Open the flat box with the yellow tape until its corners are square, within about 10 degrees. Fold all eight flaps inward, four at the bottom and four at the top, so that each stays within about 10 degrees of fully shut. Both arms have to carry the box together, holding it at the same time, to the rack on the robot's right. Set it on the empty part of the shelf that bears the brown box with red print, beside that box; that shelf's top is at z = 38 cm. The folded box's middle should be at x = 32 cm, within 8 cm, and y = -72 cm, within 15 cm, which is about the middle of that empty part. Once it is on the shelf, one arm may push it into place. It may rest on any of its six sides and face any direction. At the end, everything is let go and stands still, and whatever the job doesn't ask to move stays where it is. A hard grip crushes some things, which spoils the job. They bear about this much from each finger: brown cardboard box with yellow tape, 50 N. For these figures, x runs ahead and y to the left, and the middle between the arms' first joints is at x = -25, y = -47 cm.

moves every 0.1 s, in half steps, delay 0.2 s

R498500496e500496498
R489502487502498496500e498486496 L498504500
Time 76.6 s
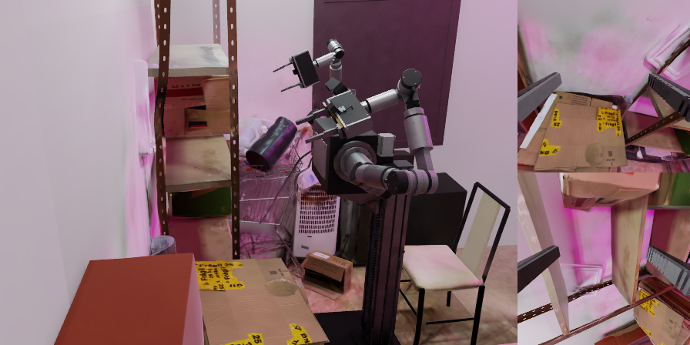C520 R523596815409538487539592501092e604620866 L530593579406534490480471593092e606615538

R479500472506494497500e497472492 L498504500
R468502456509492495500e496460485
R460504439511490493500e492444479
R452508422513486491500e487432474
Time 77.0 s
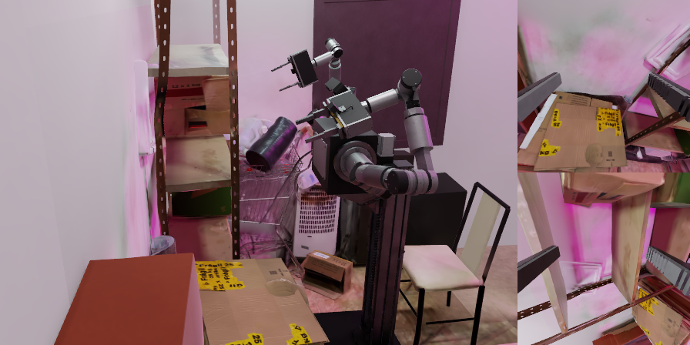C520 R519595809409540485539592505092e603615864 L530593579406534490480471593092e606615538

R445518410515482488500e477424469
R439528395516478486500e466418462
R436542381514474485500e452414457
R440556367512472483500e439414451
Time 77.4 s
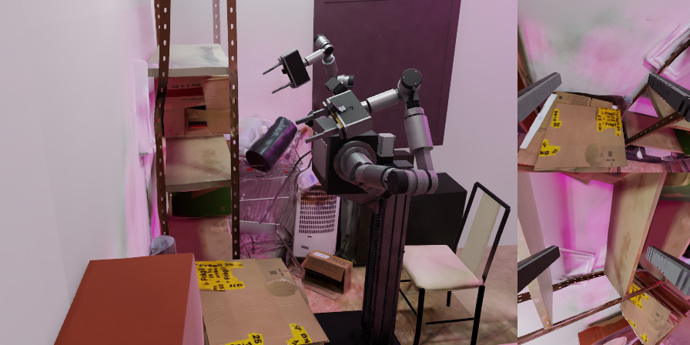C520 R508597789415547477543588520092e598600858 L530593579406534490480471593092e606615538

R445572357510470479500e423414446
R452590350509466477500e408420440
R466604346505464474500e396432437
R482616343501464472500e385444431
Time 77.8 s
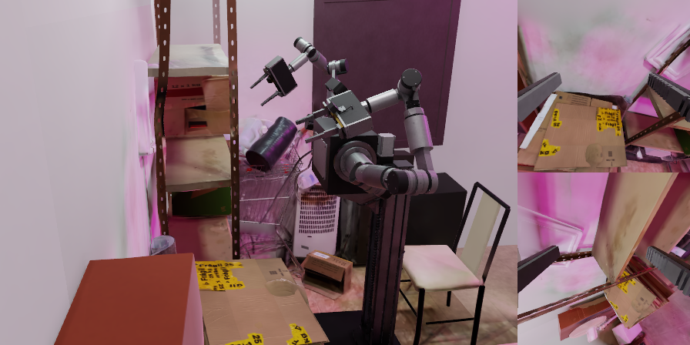C520 R496610759429559462547580537092e583583846 L530593579406534490480471593092e606615538

R500624345497464470500e375460428
R520626349493466467500e371476428
R538622355489468467500e369492428
R552616367487470466500e373510428
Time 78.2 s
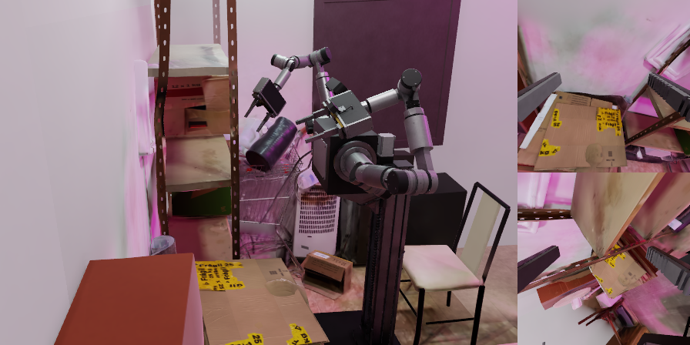C520 R495633725454570445550572549092e559574832 L530593579406534490480471593092e606615538

R565606378485474466500e379524431
R574594389483478466500e386534434
R577580404483482468500e398544437
R575566417485486468500e411548444
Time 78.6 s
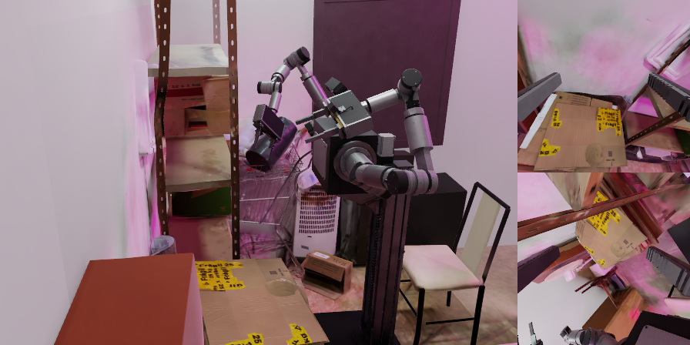C520 R509656695486568428556565551092e532578816 L530593579406534490480471593092e606615538

R572552429485488472500e425550450
R564540444486490476500e440546459
R553530459490492479500e453540467
R539520472494496483500e468530477
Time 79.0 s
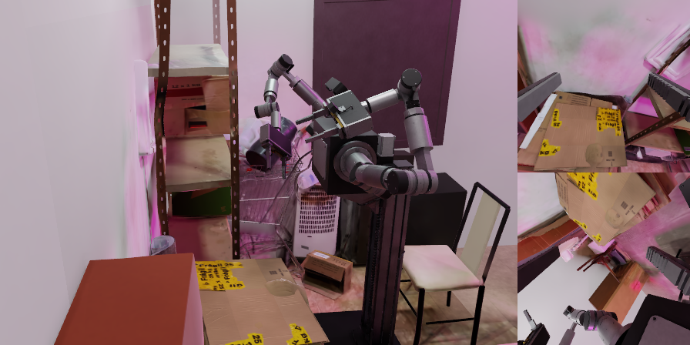C520 R521665681503562421562561549092e519585807 L530593579406534490480471593092e606615538

R524512486497498490500e481518488
R510506497e492508497
R504504502
R504504502
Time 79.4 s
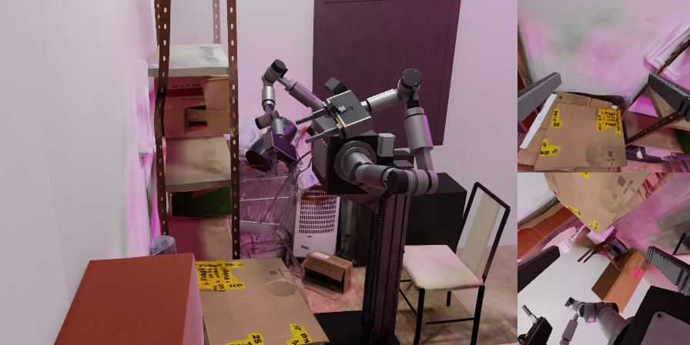C520 R526667677509558419566558549092e514590803 L530593579406534490480471593092e606615538

R504504502
R504504502
R502502502
R502504502500500502500e502498498
R502510500501494508500e499500494
R504518498502488514500e495506489
R504528498504482523500e492508485
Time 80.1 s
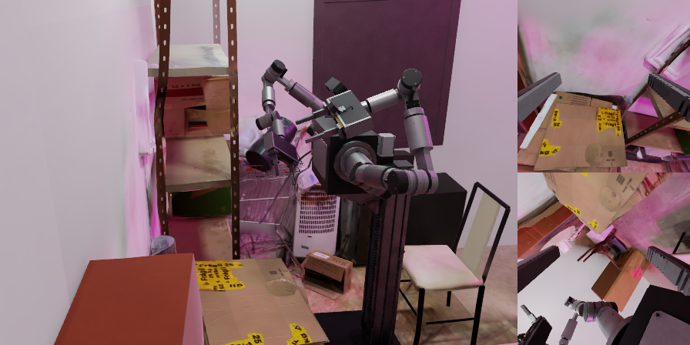C520 R527668677509559420562560551092e513591801 L530593579406534490480471593092e606615538

R506538501505474529500e488512479
R506544499504470535500e486514476
R504552498504466539500e485516470
R502558500505460545500e485520468
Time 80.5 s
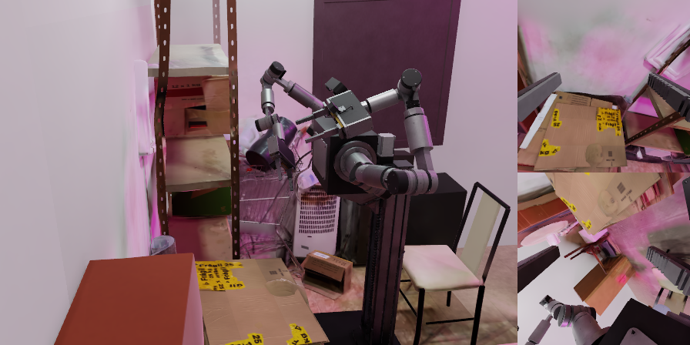C520 R528677676510564423534570563092e511593797 L530593579406534490480471593092e606615538

R500562498505456549500e483522466
R498566498506452553500e484526462
R494568497506450555500e484528460
R490568495504446557500e484530458
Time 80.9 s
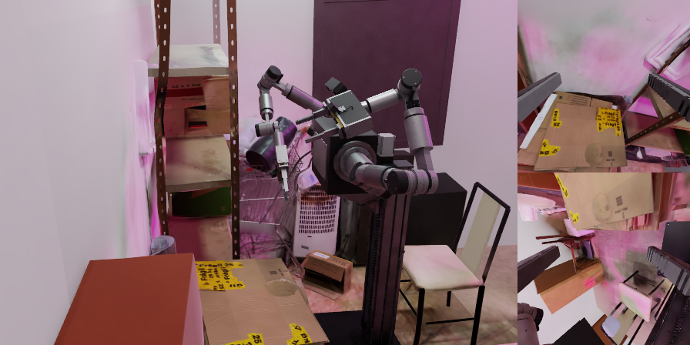C520 R527688676509570429491571569092e508597791 L530593579406534490480471593092e606615538

R487568491504444559500e487532456
R483568488506444561500e487534454
R480562484503442563500e489536455
R478558480503442563500e491536457
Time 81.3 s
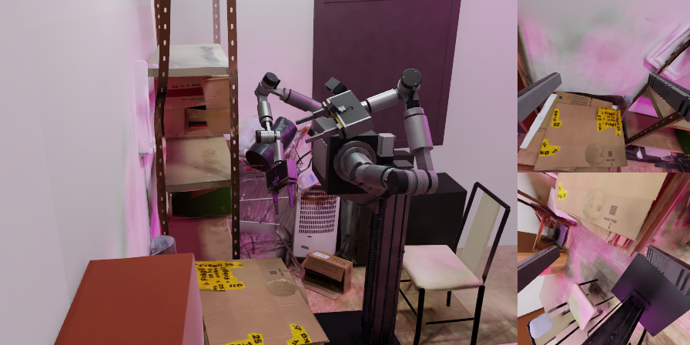C520 R523704674504576435429548552092e505605781 L530593579406534490480471593092e606615538

R476552475503444563500e495536455
R475546469501444562500e496536457
R476538463500446560500e498536460
R476532459500450558500e500536460
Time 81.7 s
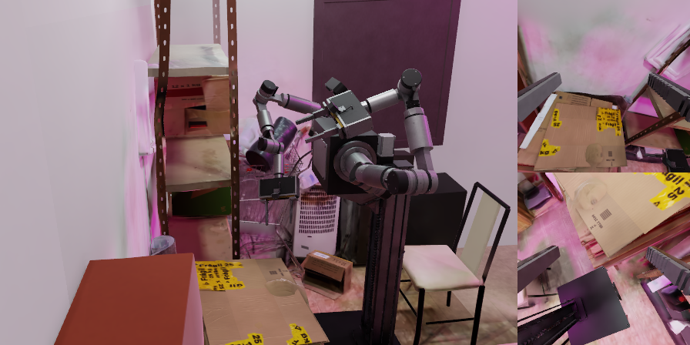C520 R519714669495577436402510520092e504611773 L530593579406534490480471593092e606615538

R478524457500452556500e502534462
R483516456500456554500e504532464
R485510454500460552500e504532466
R489506455499462548500e505530470
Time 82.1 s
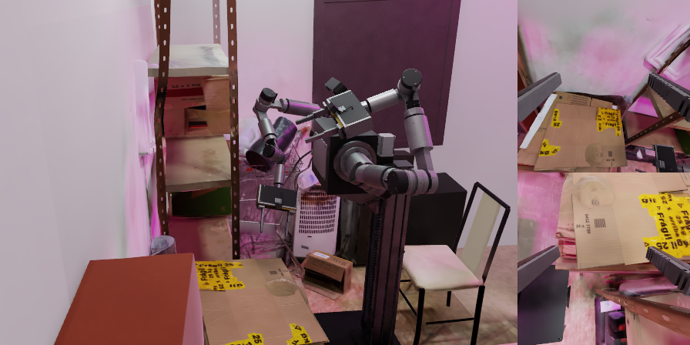C520 R514719661486573433407468484092e504618765 L530593579406534490480471593092e606615538

R493502457498468542500e505524474
R494498461498474536500e507522477
R496496465499478532500e506518481
R497496474497482526500e506514485
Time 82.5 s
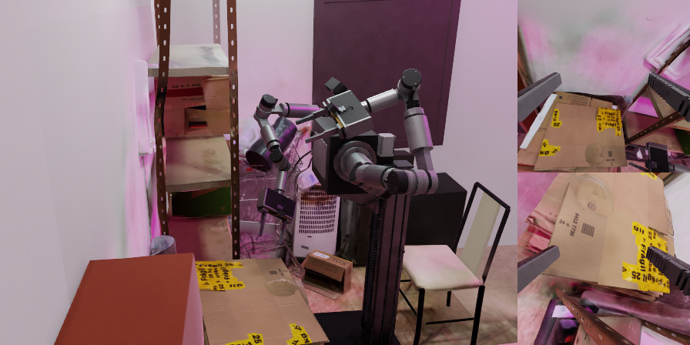C520 R511719651480567428429440464092e505623759 L530593579406534490480471593092e606615538

R500498480498486518500e503510490
R501498488499492510500e503506494
R500500496e500502498
hold
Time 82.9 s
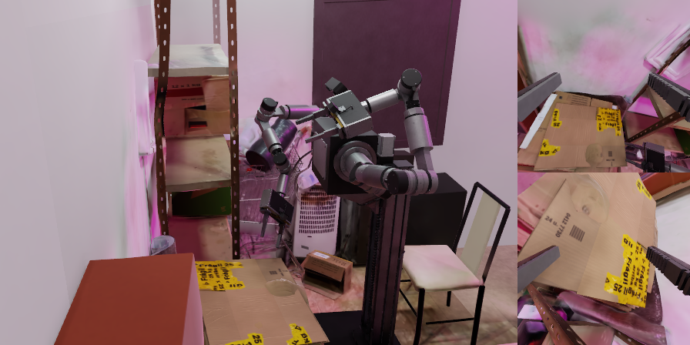C520 R511718647478563425442430458092e505626757 L530593579406534490480471593092e606615538

hold
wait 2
L498504502e498500500
L489512507500504496500e494502499
L476524514501508490500e488502497
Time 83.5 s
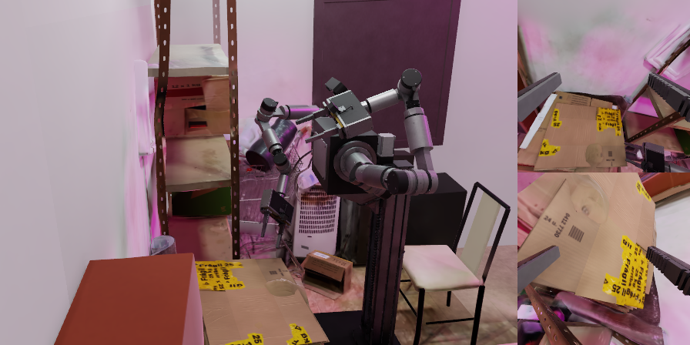C520 R511718647478563425442430458092e505626757 L530594579407535491480471593092e606615537

L465536522504512484500e482502496
L457550530506514481500e476504495
L450564535506518479500e471510493
L447576543509520475500e467514492
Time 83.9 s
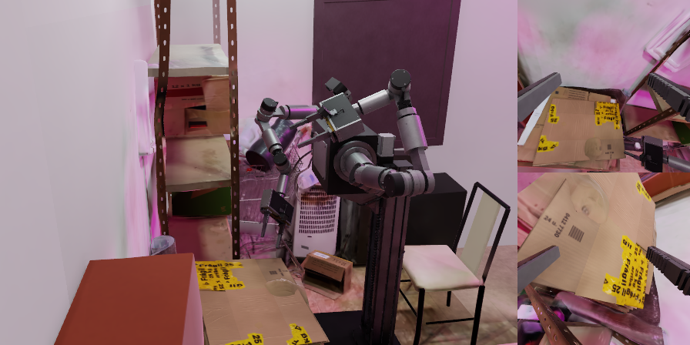C520 R511718647478563425442430458092e505626757 L523601583410543498484470594092e603616537

L449588549513522471500e467516492
L450598553517522470500e465522490
L456606558521522468500e465526490
L463612560524522464500e465530492
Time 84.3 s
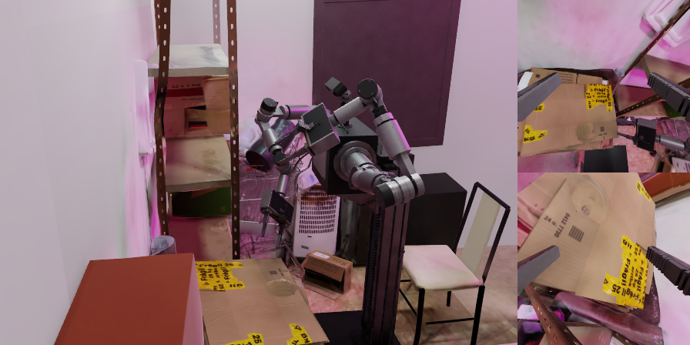C520 R511718647478563425442430458092e505626757 L511621595424561519493463592092e595620535

L473616564526520463500e467534492
L481620564530518463500e473538491
L489620565534514463500e479546492
L497618564538510462500e483548492
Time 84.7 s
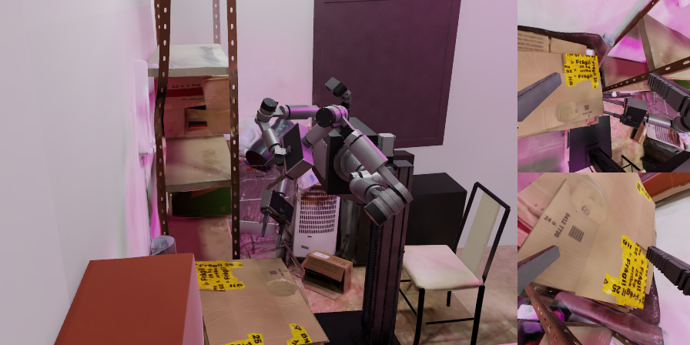C520 R511718647478563425442430458092e505626757 L505643607443572540495448586092e589626533

L504616559538506462500e491548493
L510612553538500462500e496548496
L515608550538496462500e502548496
L518606542538490462500e508546497
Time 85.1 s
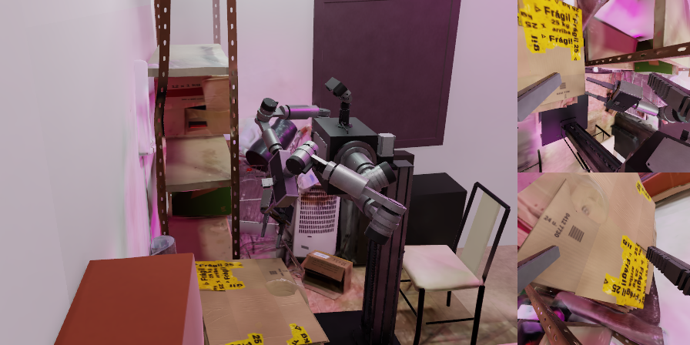C520 R511718647478563425442430458092e505626757 L506670621467568565480428566092e587637532

L522606535534486459500e514542498
L525602529532482461500e518536500
L528602521528478463500e524534501
L531602513524476462500e526528501
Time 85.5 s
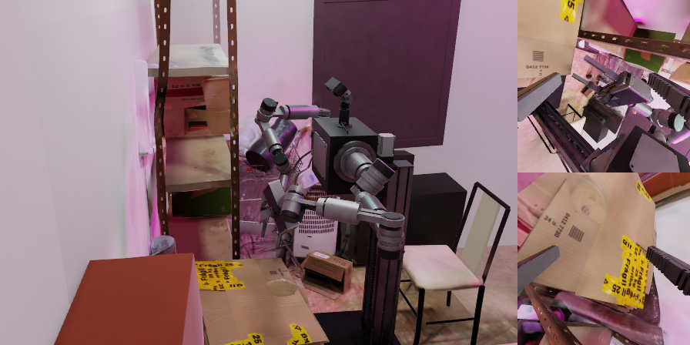C520 R511718647478563425442430458092e505626757 L509689628476559577456423546092e589645531

L535600508520476464500e526522501
L540596502516474465500e528518501
L542590498512474467500e528514501
L545584495509478469500e526510503
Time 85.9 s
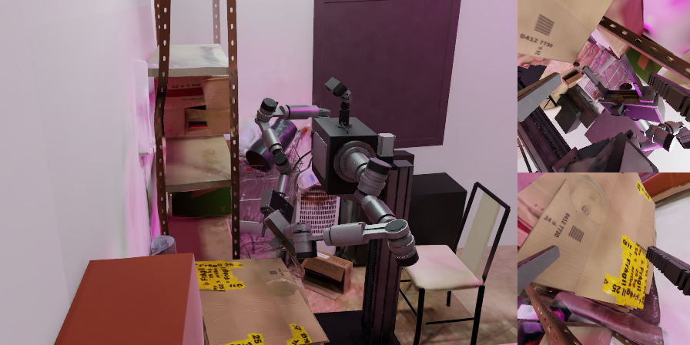C520 R511718647478563425442430458092e505626757 L517712629476553581428434522092e595651532

L543578493507480473500e522506502
L541568490503480474500e522504502
L541558492502484478500e520500502
L535546494502488484500e514500501
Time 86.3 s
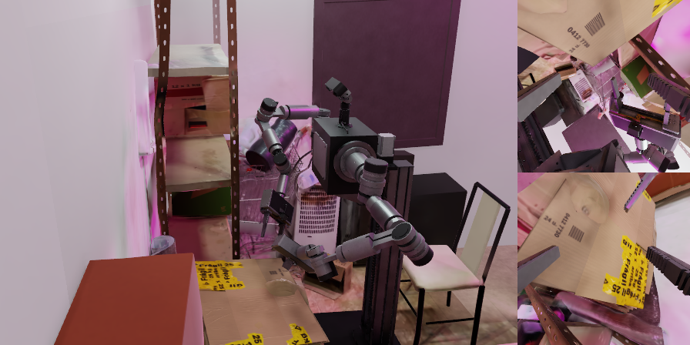C520 R511718647478563425442430458092e505626757 L526728628474554580415449508092e599653532

L527534495499490488500e510498501
L517520496499494492500e506498501
L508508499e502500500
hold
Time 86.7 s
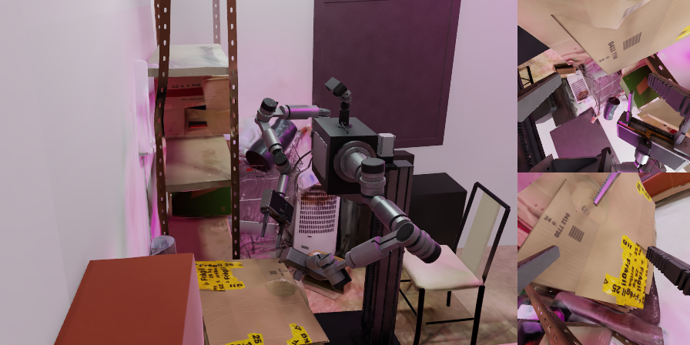C520 R511718647478563425442430458092e505626757 L531734627474556578411455503092e602653532

hold
hold
hold
R488504501498502504466 L502502500500502500460
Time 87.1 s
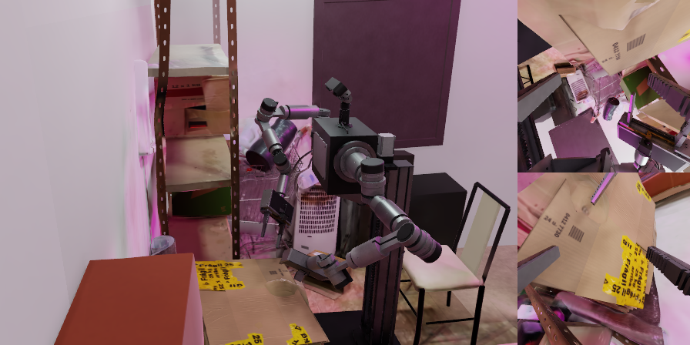C520 R511718647478563425442430458092e505627757 L531734627474556578411455502092e602653532

R478508502495502508466 L502504500500502500460
R476510503495502508476 L502502502500502500464
R474510503495504508489 L504504500500502500477
R474510503493502507500 L504504500498502500490
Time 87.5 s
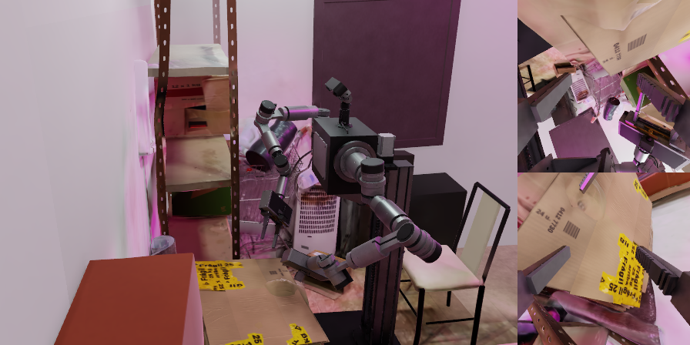C520 R507720647474559424446426461062e504631758 L531734627474556579411455503054e602653532

R481508504495502506500 L504504500
R479508504495502506465
R476510501495502508466
R474512503495504510476
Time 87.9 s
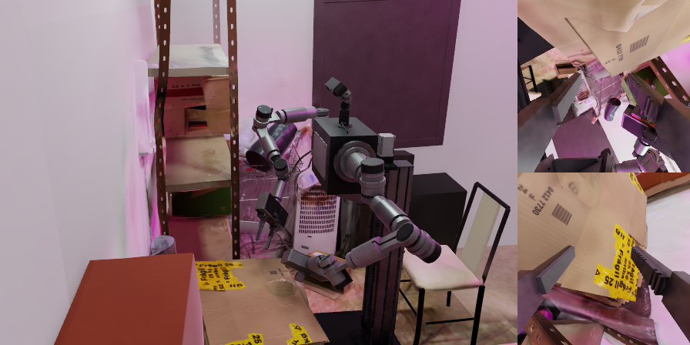C520 R502722647470555422449421464043e502637761 L532735627475557578410456503048e601653532

R474510503493502509489
R474510503493502507500
R479508504495502506500
R481512504495502506479
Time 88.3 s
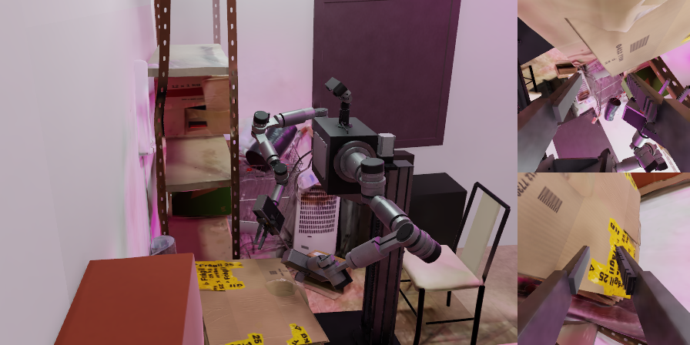C520 R497724648466549420454417469027e500644763 L532735627475557578410456504048e601653532

R479516504495502506480
R477518504495502506490
R478518502495504506500
R480518502495504506500
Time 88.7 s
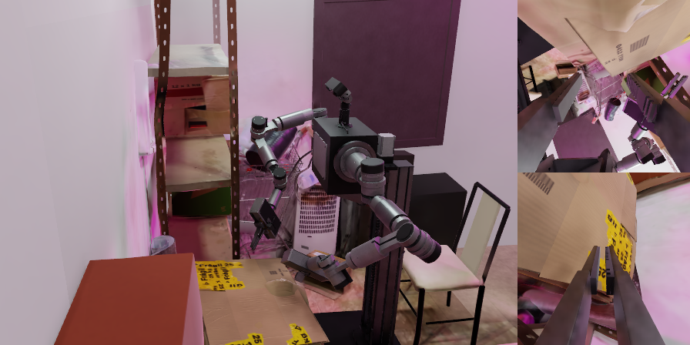C520 R493726648463545419457414472005e500649765 L532735627475557578410456504048e601653532

R488522501498502504496
R494524501
R498524502
R498524500
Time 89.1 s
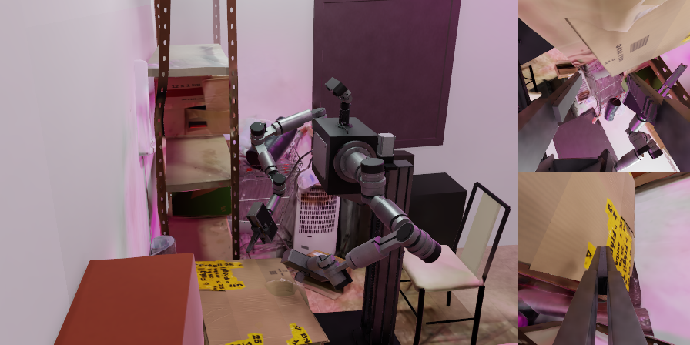C520 R489731649460543419459412475000e500656766 L532735627475557578410456504048e601653532

R498520500
R498518500500502500500
R498516500
R498510500
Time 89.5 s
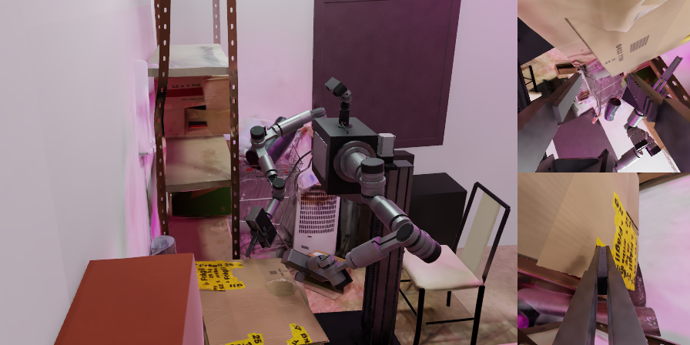C520 R489735649459543419459413475000e501659766 L532735627475557578410456504048e601653532

R498510500
R500512500
R500512500
R500510500
